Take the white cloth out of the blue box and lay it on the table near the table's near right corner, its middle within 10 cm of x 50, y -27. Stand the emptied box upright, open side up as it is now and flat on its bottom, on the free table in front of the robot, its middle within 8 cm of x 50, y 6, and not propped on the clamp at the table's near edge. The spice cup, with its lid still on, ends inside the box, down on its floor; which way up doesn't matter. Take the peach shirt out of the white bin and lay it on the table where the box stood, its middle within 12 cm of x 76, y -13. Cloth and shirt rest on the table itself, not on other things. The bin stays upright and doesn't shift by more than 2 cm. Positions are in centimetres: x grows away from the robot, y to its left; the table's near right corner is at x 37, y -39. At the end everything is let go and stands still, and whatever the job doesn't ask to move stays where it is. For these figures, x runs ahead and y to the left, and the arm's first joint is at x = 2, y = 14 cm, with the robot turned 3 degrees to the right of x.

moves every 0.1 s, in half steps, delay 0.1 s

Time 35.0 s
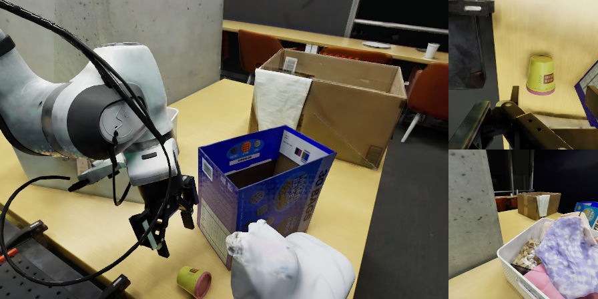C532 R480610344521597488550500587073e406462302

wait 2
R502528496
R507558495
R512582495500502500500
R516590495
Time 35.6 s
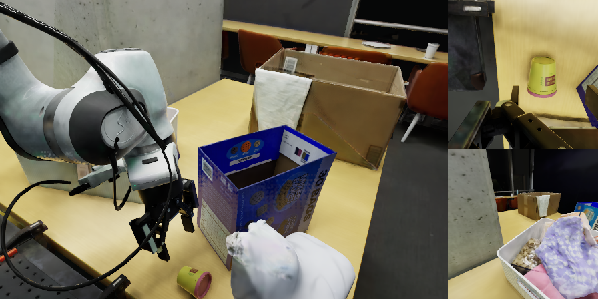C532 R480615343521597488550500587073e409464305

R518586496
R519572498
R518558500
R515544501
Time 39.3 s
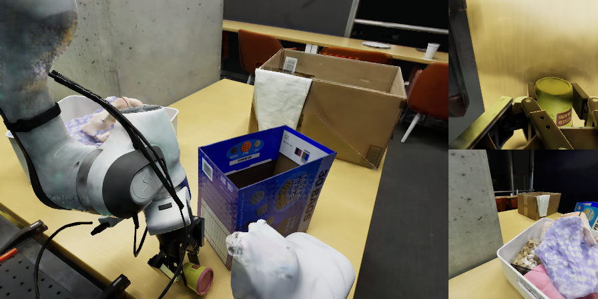C532 R486630343522597488551499586042e418474315

R458324537509514514490
R455366522506510514490
R446374522508508515490
R443378524509510518490
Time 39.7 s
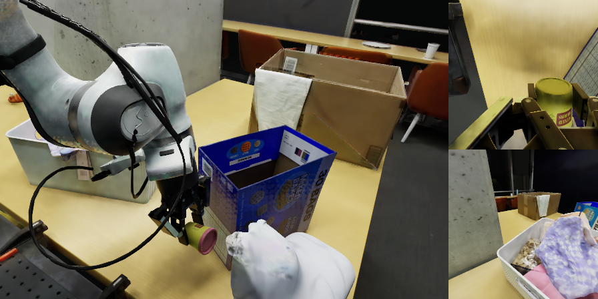C532 R486607350519598491559496581042e408463303

R441366533510512521490
R449352543511514522490
R457342552514516521490
R479348563516516522490
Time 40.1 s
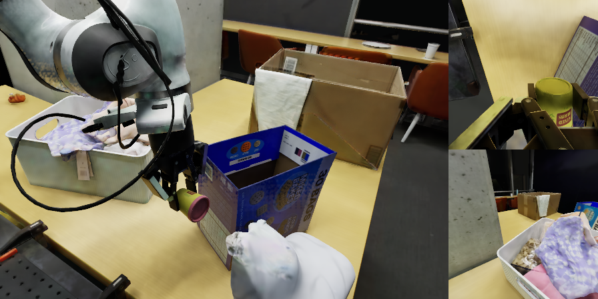C532 R482589357512599495567495574042e400459296

R495356572517518524490
R516388569515516523490
R531416567513512522490
R542440562513512522490
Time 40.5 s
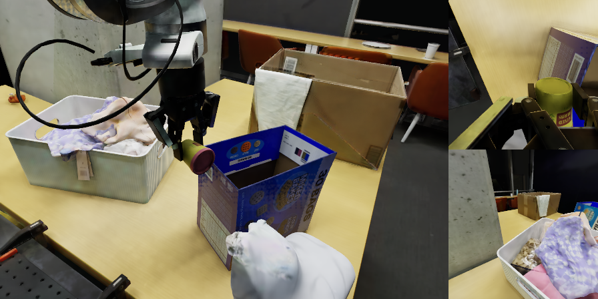C532 R485569366506600502575494566042e398457293

R532468548508506520490
R542482546508504520490
R550488551508504520490
R561486556511506519490
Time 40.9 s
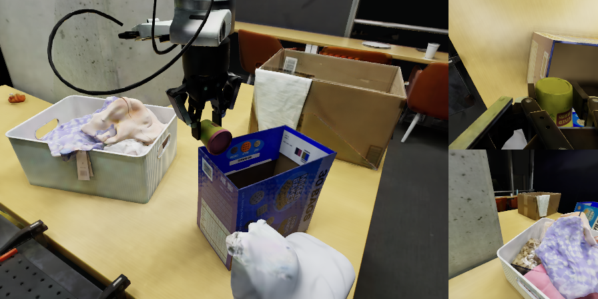C532 R492565371503600505579495560042e402459297

R548488547510502516490
R551492546510502516490
R554494548511502519490
R561494552511502519490
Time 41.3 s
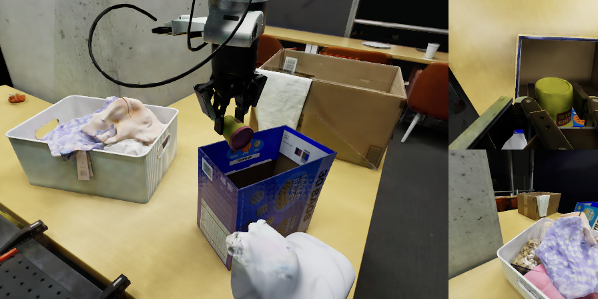C532 R504565376499600509584496555042e410465303

R551492546510500516490
R544494545511498514490
R534494544511498514490
R527490543511496514490
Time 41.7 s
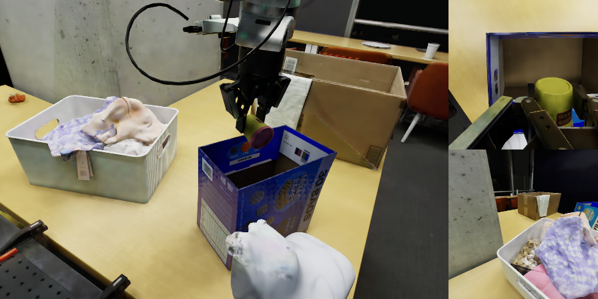C532 R514566379497599511586497551042e418470308

R521488538509496514490
R516488535509494514490
R508488533510494512490
R504486531510494512490
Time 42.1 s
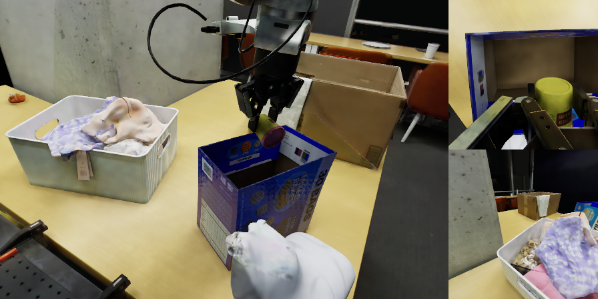C532 R520566382495599513587498549042e422474311

R501486530510494512490
R499484529510494512490
R499486529510494512490
R493486526510494512490
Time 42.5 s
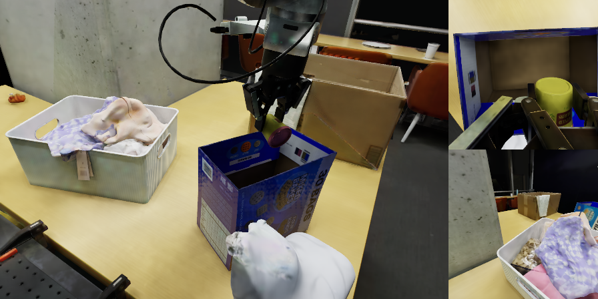C532 R522567383495599514588498548042e425477312

R487486525508492511490
R482484522508492511490
R477482522508492511490
R478482520508492511490
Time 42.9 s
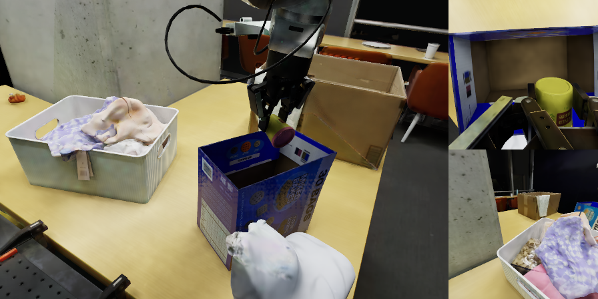C532 R524567383495599514588498548042e426479313

R477482519508492511490
R483484516507494508490
R488490510504496505490
R493498505
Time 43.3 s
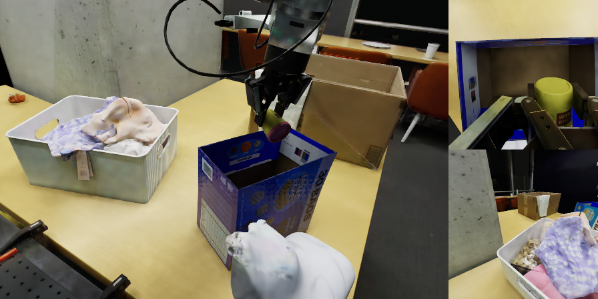C532 R521565386490598517587500550042e426479313

R496502503
hold
hold
hold
